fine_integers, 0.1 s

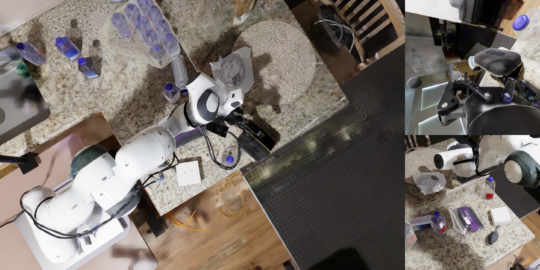R 754 -125 256, 31 -81 -50, -18 46 -87, 88. Camera 506 -128 1570, 6 9 -99, 84 -55 0
75379,-12490,25649,-4673,25299,-14671,8760

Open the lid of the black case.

75236,-12315,25318,-4690,25331,-14664,8760
